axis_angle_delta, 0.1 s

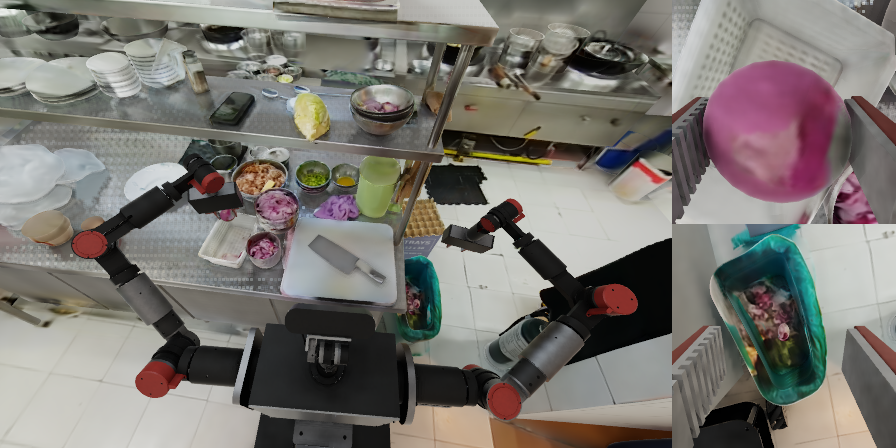R 487 -443 60, 36 -9 -93, -26 -97 0, 46. L 475 395 166, 23 6 -97, 31 -95 2, 48. Camera -120 -6 920, 62 2 -79, 7 -100 3

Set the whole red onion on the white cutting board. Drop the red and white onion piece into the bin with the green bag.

right gripper: 4.4
left position: 0.1 0.2 -0.4; rotation: 0.45 0.85 0.28 0.4; gripper: 4.4
